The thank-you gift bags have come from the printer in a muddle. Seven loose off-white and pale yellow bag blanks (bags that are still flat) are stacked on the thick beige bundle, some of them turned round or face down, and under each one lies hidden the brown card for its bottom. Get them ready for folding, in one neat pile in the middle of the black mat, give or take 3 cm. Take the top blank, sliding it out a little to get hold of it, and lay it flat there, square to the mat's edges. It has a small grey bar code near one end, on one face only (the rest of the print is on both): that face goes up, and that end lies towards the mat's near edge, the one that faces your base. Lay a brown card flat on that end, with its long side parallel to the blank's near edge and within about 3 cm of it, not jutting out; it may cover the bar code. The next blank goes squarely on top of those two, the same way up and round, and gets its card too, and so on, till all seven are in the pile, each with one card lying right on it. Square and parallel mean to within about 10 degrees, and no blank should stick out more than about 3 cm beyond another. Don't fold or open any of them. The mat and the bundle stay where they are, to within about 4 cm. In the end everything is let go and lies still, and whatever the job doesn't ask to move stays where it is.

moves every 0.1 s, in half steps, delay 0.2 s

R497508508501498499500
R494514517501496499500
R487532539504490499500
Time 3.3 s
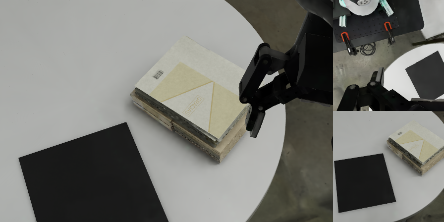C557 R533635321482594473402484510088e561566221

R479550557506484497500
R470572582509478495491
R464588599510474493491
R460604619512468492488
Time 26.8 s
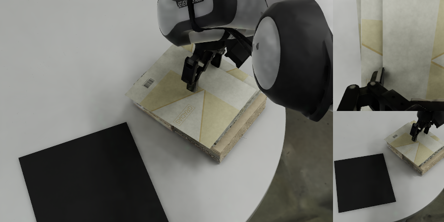C557 R517742422495599490443489419088e547610333

R493496495503504500500
R494496497
R496496498
hold
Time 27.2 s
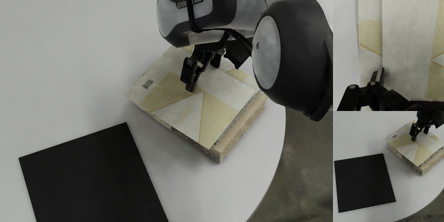C557 R516742422495599491442489419088e547609333

hold
hold
hold
hold
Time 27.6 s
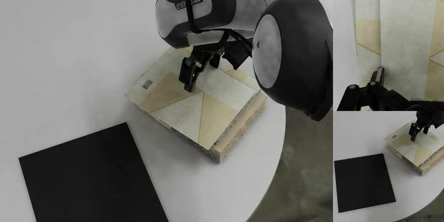C557 R516741421495599491441490420088e547608333

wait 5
R500498500
R497494497
R493480487
R489466480
R470450473510500493500
R453440470518500487500
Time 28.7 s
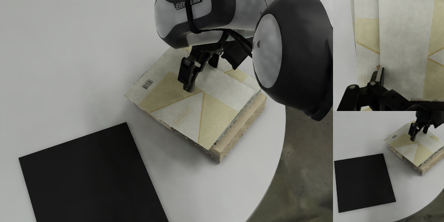C557 R515740421494599491442490419088e547607332

R418438464544502471482
R400442462562502459482
R414454460555502465486
R418468453552504468483
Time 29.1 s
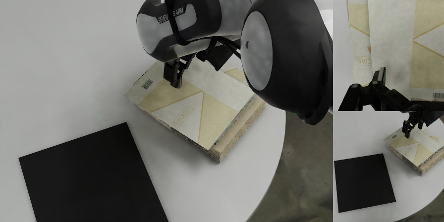C557 R507734420502600506441506419079e540600327

R453474470542506478487
R461482479548508475490
R468482486543508479500
R460488474549510474488
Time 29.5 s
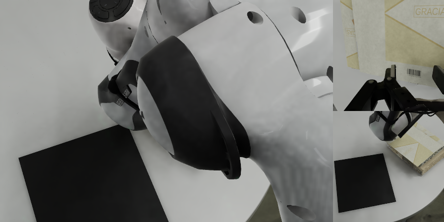C557 R492730413518593531444536426056e518594315

R463490480540508479488
R450494467552508474492
R488506449554504464493
R525516430556500451493
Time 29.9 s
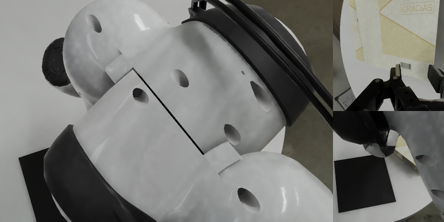C557 R486729407530582549446557438044e500597301

R552524427545498448490
R561524436536494450500
R544508473525496466500
R525490504519496480500
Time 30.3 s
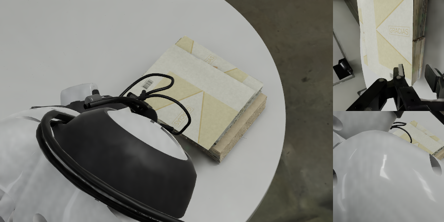C557 R489734392546562563460578452035e483607281

R507476526512498489500
R499470531509498495500
R493470528507498496500
R491476522507498496500
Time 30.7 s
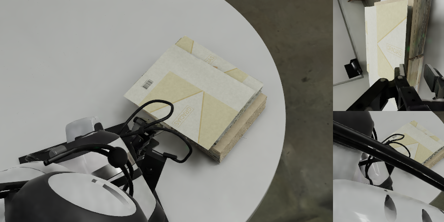C557 R494737388551553568469585457033e478614273

R488482517506498497500
R487488509
R490494504
R496498501
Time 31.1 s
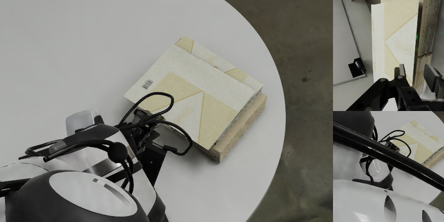C557 R494734390551551569470586459033e478614273

hold
hold
R504502502
R504502502
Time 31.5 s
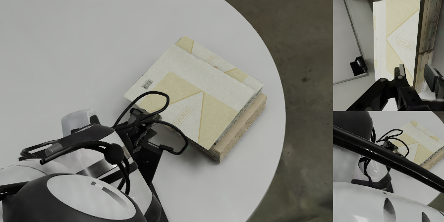C557 R493734391551550570470586459033e478614272

hold
hold
hold
hold
hold
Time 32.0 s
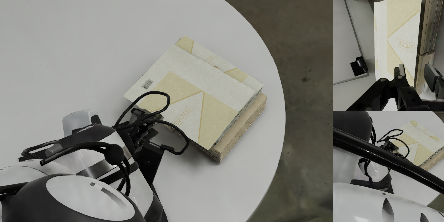C557 R494734391551550570471587460033e478615272

R504508507
R511516515
R519524523
R524532532
R524534538
R522534542
R517530539
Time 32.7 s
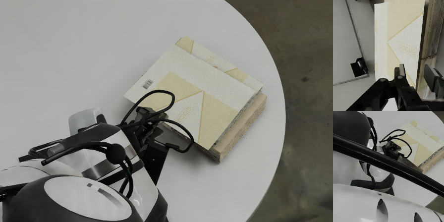C557 R497736393552549570472587460033e477617274

R513528534
R507524526
R505520520
R501516513
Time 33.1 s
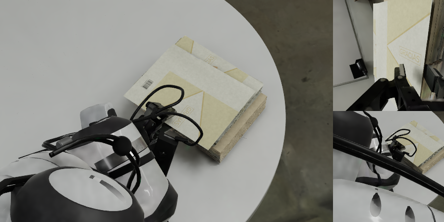C557 R500739398552549570472587460033e477621278

R497512508
R495510507
R497508506
R497504503500500503466
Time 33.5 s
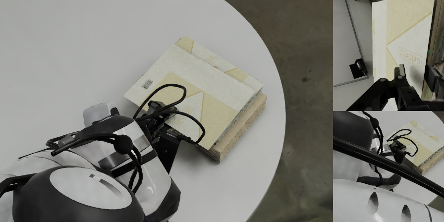C557 R501740399552549570472587460033e477623279

R497500503500500503466
R497486503506500500470
R499470501510500496480
R501448504514500492487
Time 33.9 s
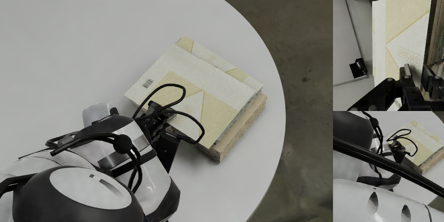C557 R501740399552549570472587460016e477623279

R506432503517500489488
R510416499513500491489
R513406496510502493492
R521410499520526484494
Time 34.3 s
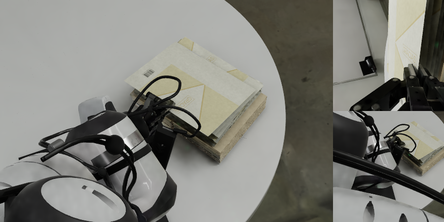C557 R500732402553541574477591466007e476622276

R531414501531552474500
R523446495522546480500
R506486492507530490500
R507508493499518496496
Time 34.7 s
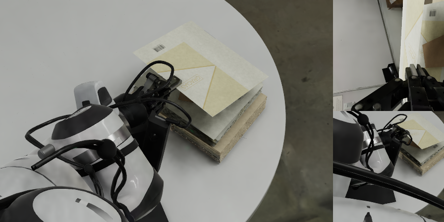C557 R503716405565524572483597483004e476621273

R513512493496512498496
R512512492496510498496
R507512490494508500496
R503508492494506500496
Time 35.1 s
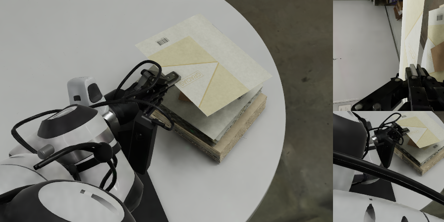C557 R503715405571520568485598487004e476621275

R500506494
hold
hold
hold
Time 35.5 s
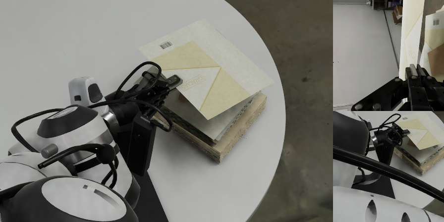C557 R504716404572521566485598486004e476622276

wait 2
R470478506494510520496
R441460513487520536496
R384426525479542574496
R340398536473558604496
